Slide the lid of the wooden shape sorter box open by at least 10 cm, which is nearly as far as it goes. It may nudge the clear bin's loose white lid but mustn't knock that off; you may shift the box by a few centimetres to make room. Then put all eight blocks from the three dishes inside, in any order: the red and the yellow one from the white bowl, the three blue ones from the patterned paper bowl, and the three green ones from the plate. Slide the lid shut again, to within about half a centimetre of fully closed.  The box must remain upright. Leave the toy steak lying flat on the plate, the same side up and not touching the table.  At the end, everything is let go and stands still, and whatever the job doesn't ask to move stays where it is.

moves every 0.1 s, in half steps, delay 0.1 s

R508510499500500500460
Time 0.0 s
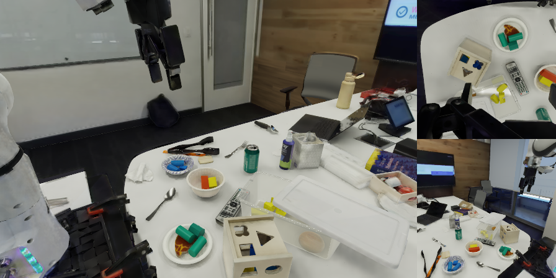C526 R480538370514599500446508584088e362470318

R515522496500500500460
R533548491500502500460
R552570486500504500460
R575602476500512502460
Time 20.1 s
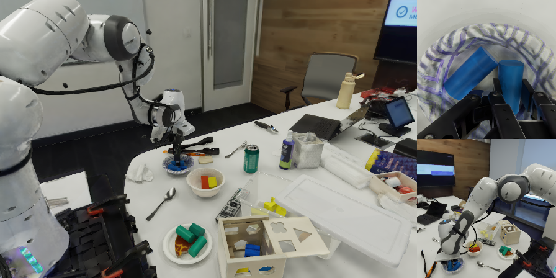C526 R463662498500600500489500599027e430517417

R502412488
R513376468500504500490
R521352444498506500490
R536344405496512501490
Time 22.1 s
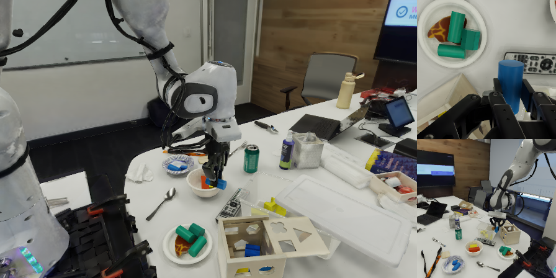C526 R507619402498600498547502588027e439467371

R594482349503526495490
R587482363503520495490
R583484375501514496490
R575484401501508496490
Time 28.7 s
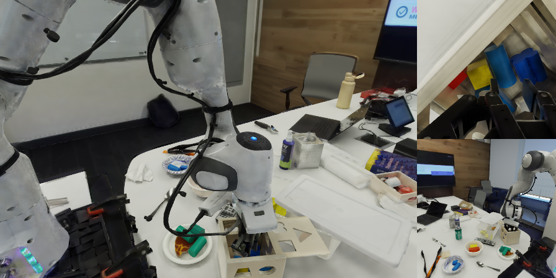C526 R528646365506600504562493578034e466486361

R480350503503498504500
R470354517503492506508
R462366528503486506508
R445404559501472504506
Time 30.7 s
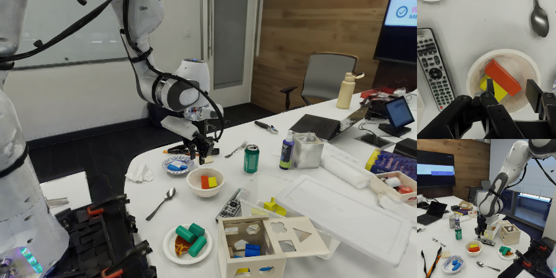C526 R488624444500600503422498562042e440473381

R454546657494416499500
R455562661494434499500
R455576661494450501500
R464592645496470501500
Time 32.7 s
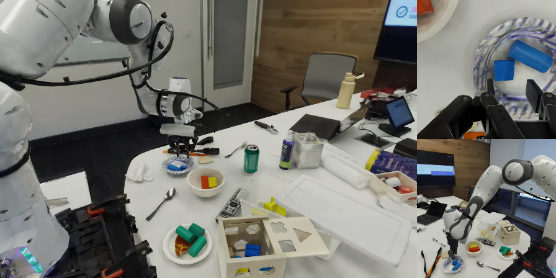C526 R470648490500600500402500518042e442505408

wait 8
R498510502500496500500
R499522508500492500500
R500548512500488500500
R501572518500484502500
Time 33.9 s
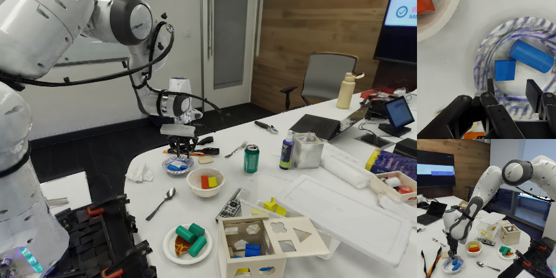C526 R471649491500600499402500517042e442506409

R501580520502486502500
R503580520502490502500
R505566519504494499500
R505552521504494499500
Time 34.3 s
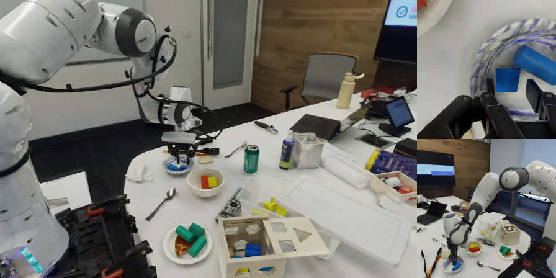C526 R470658490500600498401500514042e443513411

R503532516506494499500
R499516508506494499500
R499508508506494499500
R499506508506496499500
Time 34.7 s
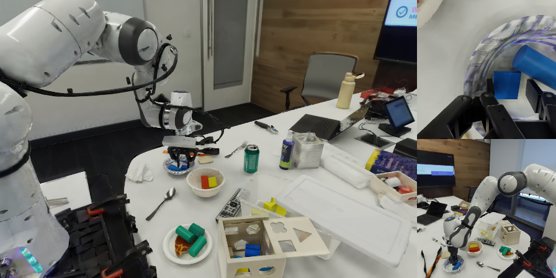C526 R470662491499600497401500513042e443517412

R499506508506496499500
R499506508506496499500
R499506506506496499500
R499506506506496499500
R499506504504496499500
R498506500
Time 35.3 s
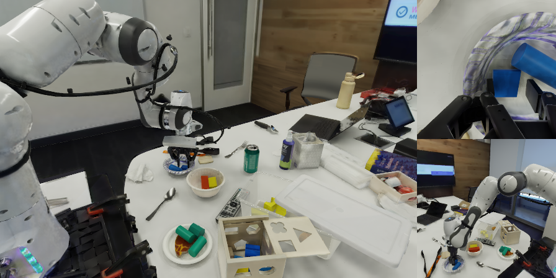C526 R470662491500600499401500513042e443517412

R500504500
hold
hold
hold
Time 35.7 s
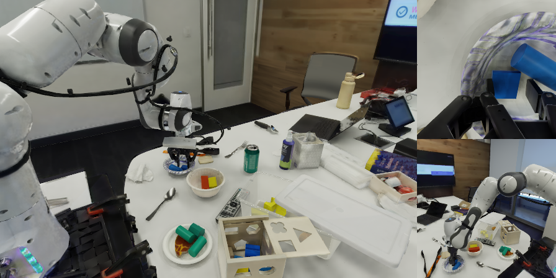C526 R470663492500600500401500511042e443517412

hold
R502500498500500500460
R500500498500500500460
R500500500500500500462
R498500500500500500471
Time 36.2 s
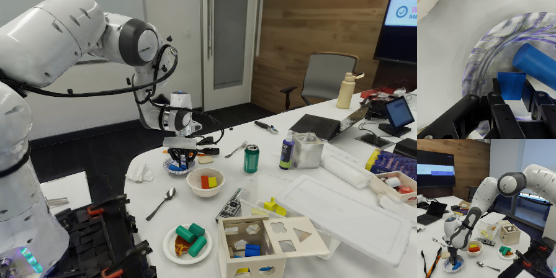C526 R470663492500600500401500511029e443517412

R497486496500500500472
R495472493500500500472
R496440488
R499406484
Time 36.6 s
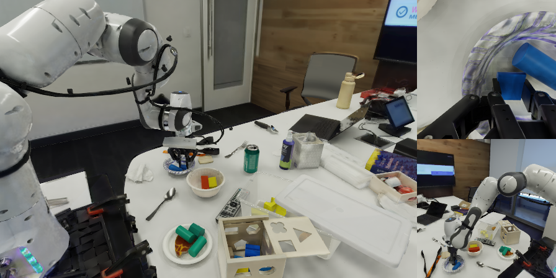C526 R470663492500600500401500511029e443516411

R508368462498504500490
R517340439498506502490
R528332398496512503490
R537332366495516505490
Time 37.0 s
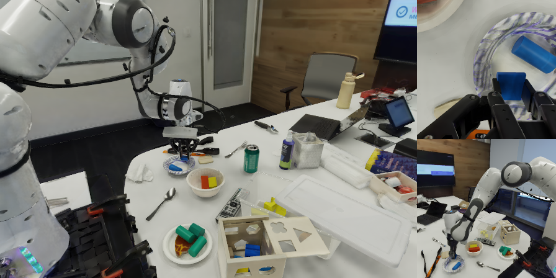C526 R473648491502600503401502512029e442505407

R543352337493520505490
R544372321493522505490
R544400309495524507490
R546422306495524505490
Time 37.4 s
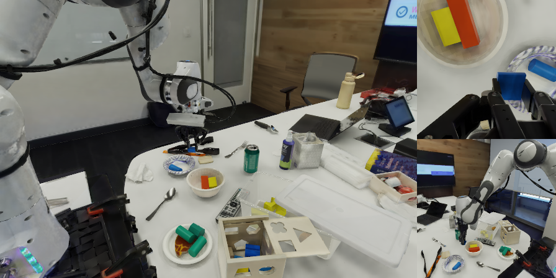C526 R484628471502600501403502523029e443486394

R550444306497524505490
R553458313500524502490
R556468319502524502490
R557472323502524502490
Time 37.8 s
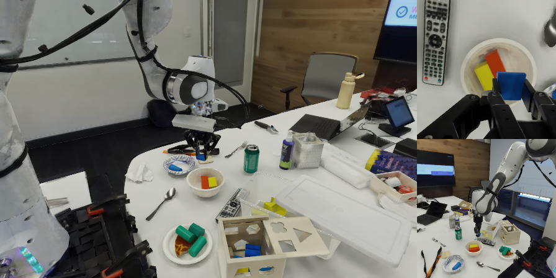C526 R494622443500600499407501536029e444474379

R559474325502522500490
R562474328502522500490
R562474332502522500490
R563474334502524500490
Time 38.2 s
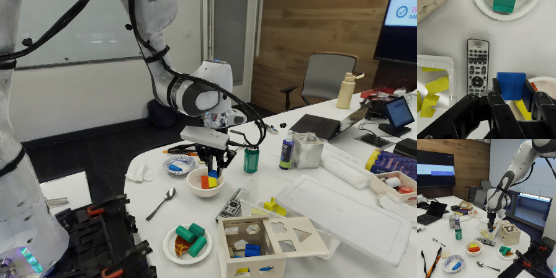C526 R506621415500600499412500548029e445470369

R563474338502522500490
R566476342504520499490
R561476359504516499490
R557478372502512500490
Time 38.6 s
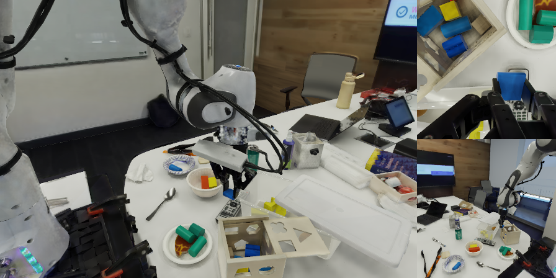C526 R517619389500600499419500558029e446468359

R545482400502506500490
R538484421
R528484449
R525484468
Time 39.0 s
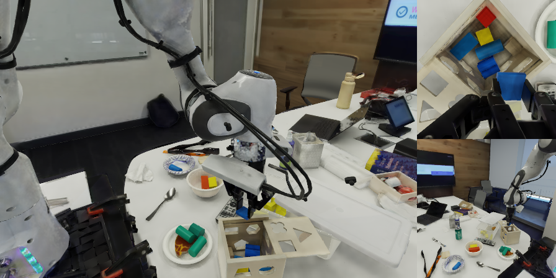C526 R524618371500600499421501562029e448467353

R518486485
R512488498
R509488503
R507488505
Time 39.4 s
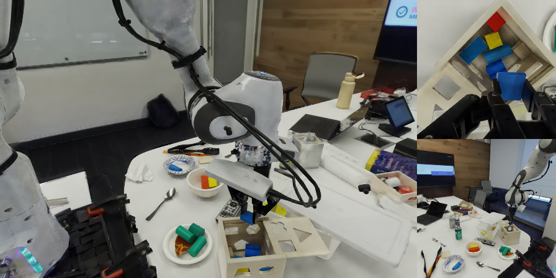C526 R525618367501600499421501562029e448467352

R507488505
R507488505
R505490505
R501492504
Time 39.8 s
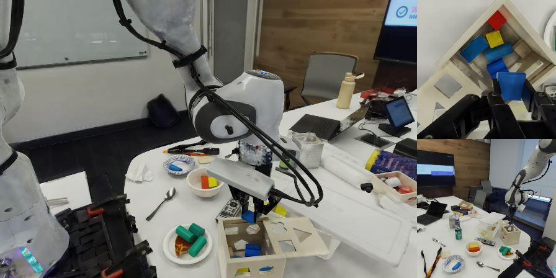C526 R526617368501600499421501561029e448467352

R498494502
R496498501
R496500501
hold
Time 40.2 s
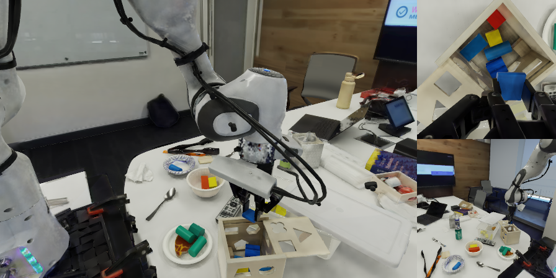C526 R526616368500600500421500561029e448467351

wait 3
R492510503508502511490
R485518504515502520490
R481530507530500538490
R483540509540500548490
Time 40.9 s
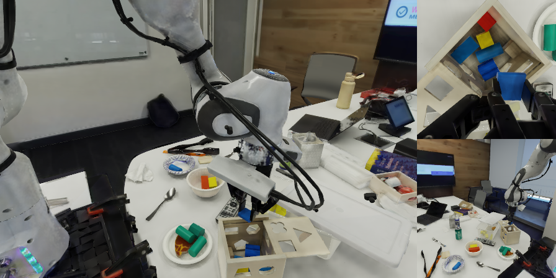C526 R523617369493600505422491562029e449468350

R493562509535500543490
R503584508525500530490
R508604511515500518490
R506612515507500509490
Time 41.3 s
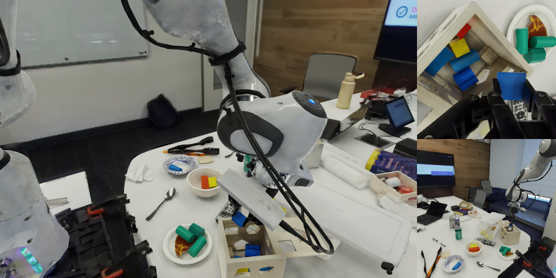C526 R519622369473594521426466558029e457473345

R506608513
R509604509
R511590502
R512578500
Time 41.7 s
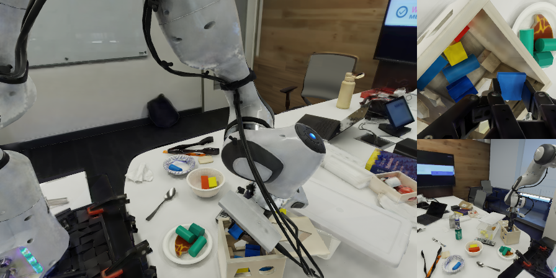C526 R518634371469592524427461557029e465481344

R512564498
R514554498
R514542498
R514532496
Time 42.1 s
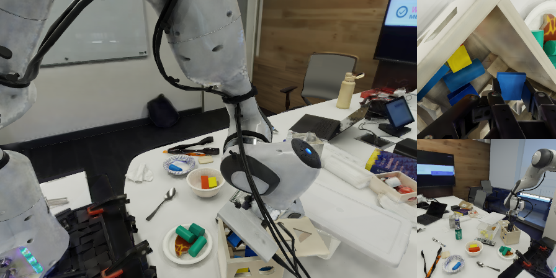C526 R517641371469592524428461557029e469485344

R514526496497502496514
R514524496497502496513
R514524496497502496513
R512524496497502496505
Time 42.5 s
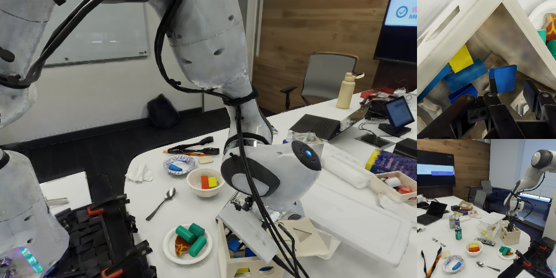C526 R518642371469592524427461557039e470486344

R510522496
R506518497
R504510497
hold
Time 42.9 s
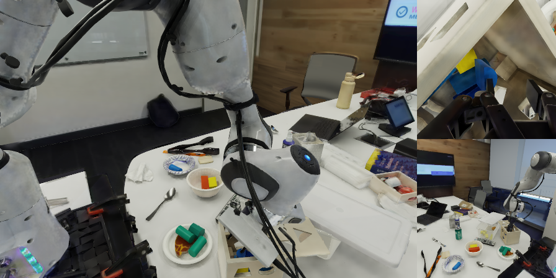C526 R519645371470593524427462557042e471488344

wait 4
R495486495
R493472493
R498436488
R502400486
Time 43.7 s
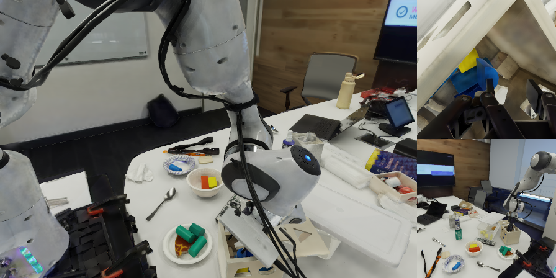C526 R519645371471593524427463557042e471487344

R498364488
R487340492499502504500
R466350516494510503500
R445372537492514503500
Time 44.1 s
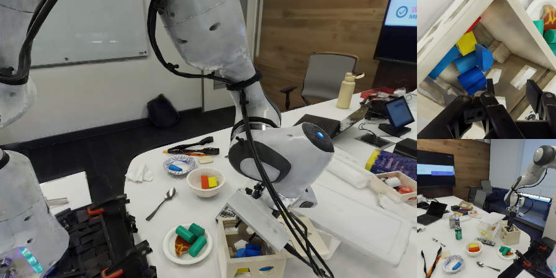C526 R524630370473593525428463558042e465480344

R418416580488530504500
R399454617486542504500
R390484647482558501500
R389502657479570497500
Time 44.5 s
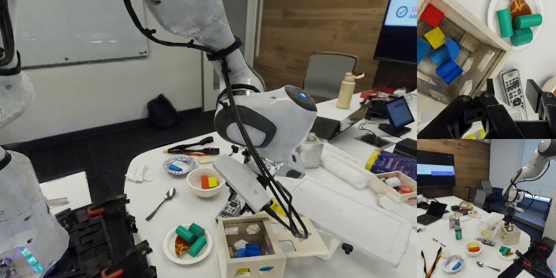C526 R517619383475594524438466571042e455471349

R390508659477576498500
R391508655477578498500
R396506650477580498500
R400504650477582496500
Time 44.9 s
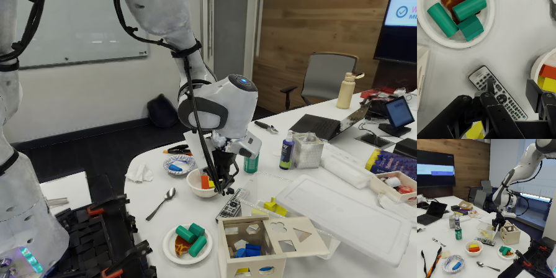C526 R502623409485597521469476592042e449470361

R408506644477580496500
R435506598483558497500
R440512597483556497500
R467512560488542498500
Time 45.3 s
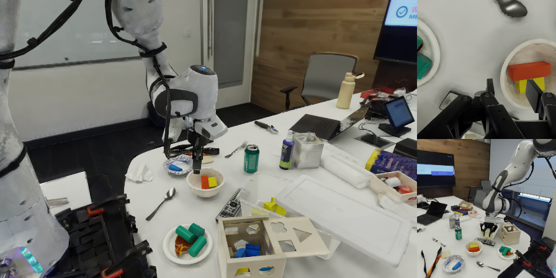C526 R488624432493599515504485599042e441470375

R461518583483550497500
R449522611481560497500
R432528645479566497500
R417536665478566500500
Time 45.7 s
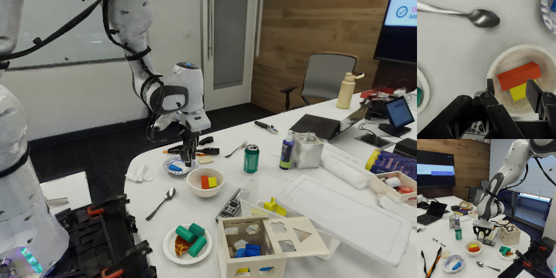C526 R481625446498599510531491595042e434473385

R417550663480552499500
R429562655482538499500
R448576630486522500500
R463586611490512500500
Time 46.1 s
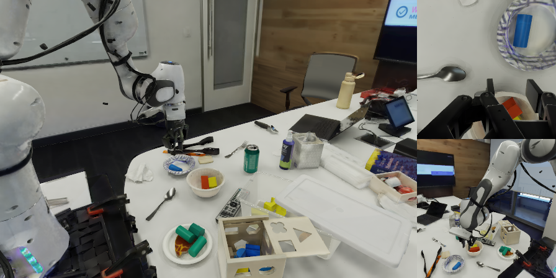C526 R466631471500600504554497584042e423482401

R479586582492506499500
R484582563492504501500
R487564543492502501500
R489548530494502503500
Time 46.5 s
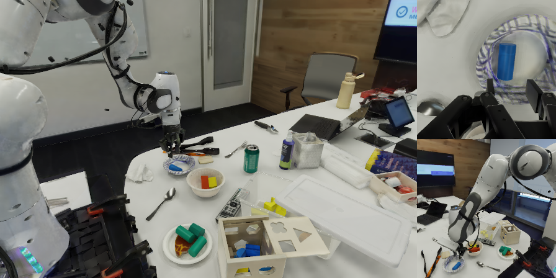C526 R461643484501600503557497582042e421495411

R491526518494500503500
R491510509494500503500
R492500503494500503500
R490496500495500505500
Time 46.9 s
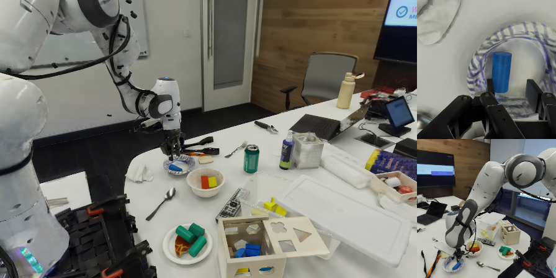C526 R461648488502600503557497582042e421501414

R489496496495500505500
R489496494495500505500
R491496495
R495496497
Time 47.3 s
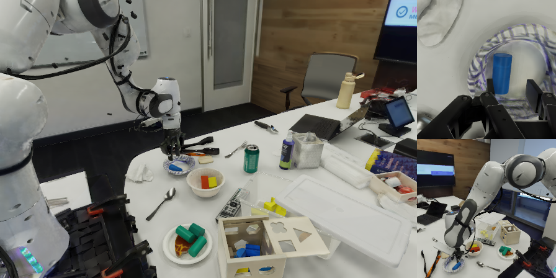C526 R461648488501600501557498582042e421501414

R497496496
R500496498
R500498498
hold
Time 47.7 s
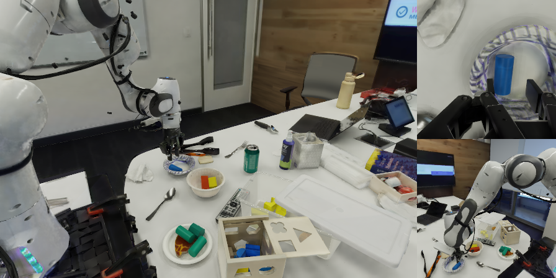C526 R460648487500600500557500582042e421501414

hold
hold
R500496498
R500496498
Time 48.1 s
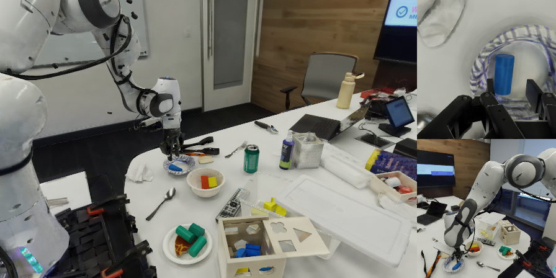C526 R460648487500600500557500582042e421501414

R498496500
hold
hold
hold
R499500496
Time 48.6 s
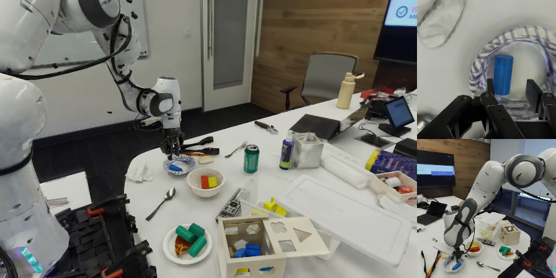C526 R460648488499600500557500582042e421501414

R499500496
R506512497498502498500
R510526496498504498500
R514550500500506498500
R520576501500506498500
R519584505
R517586516
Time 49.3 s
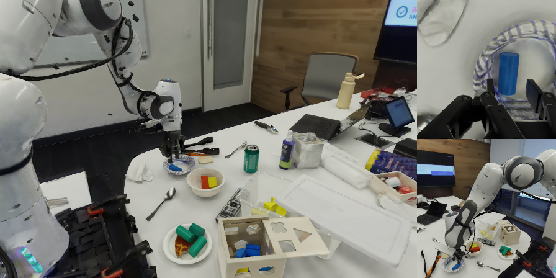C526 R461651485499600498559502581042e422503415

R514574522506504497500
R510562525506502497500
R507542519506502497500
R504526514506502497500
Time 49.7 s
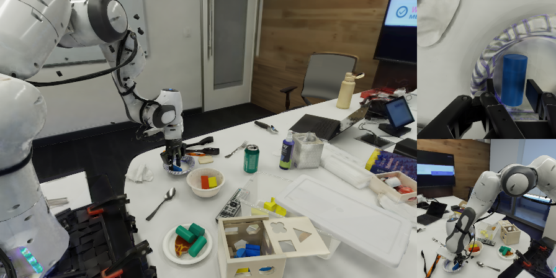C526 R461660485499600497559503580042e424509417

R506518513506502497500
R506514513506502497500
R506514513506502497500
R506514513506502497500
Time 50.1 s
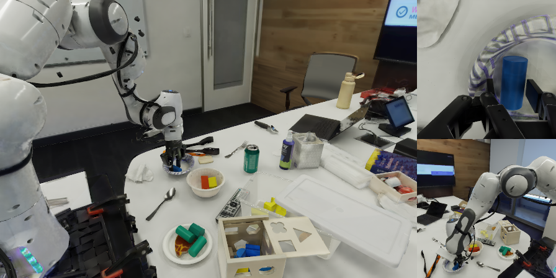C526 R461661485499600497559503580042e424510417

R506514513506502497500
R506514513506502497500
R504514510506502497500
R503514508
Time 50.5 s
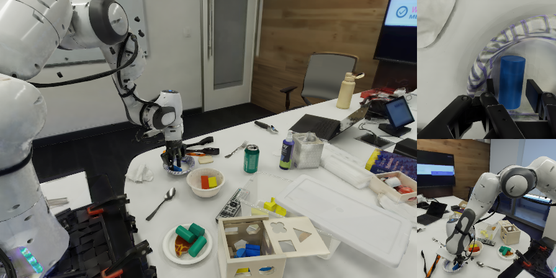C526 R462661485500600498559501580042e424510417

R501512506
R501506504
R501502504
R500498502
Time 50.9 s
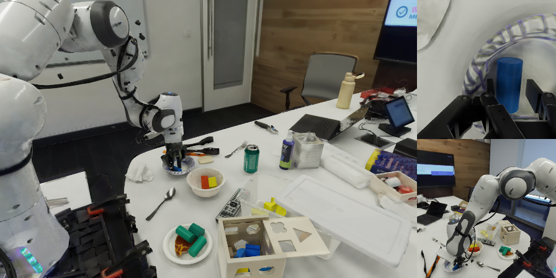C526 R462663486500600500560500580042e424512418

R498496502
hold
hold
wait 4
R501498496
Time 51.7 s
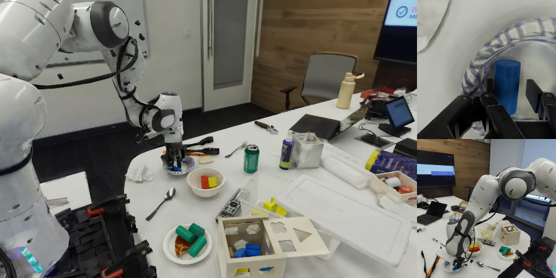C526 R462663487500600500560500580042e424512418

R501498496
R501498496
R501498496500500500460
R501498496500500500460
R501498496498500500462
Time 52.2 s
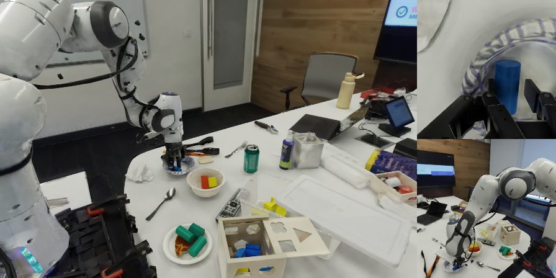C526 R462663487500600500560500580033e424512418

R501498496498500500472
R499486492498500500473
R496472490498500500473
R498438486498500500473
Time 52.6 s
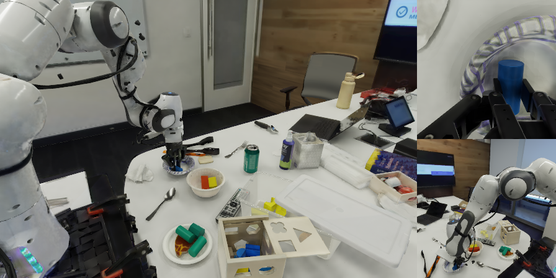C526 R462662486500600500560500580027e423511418

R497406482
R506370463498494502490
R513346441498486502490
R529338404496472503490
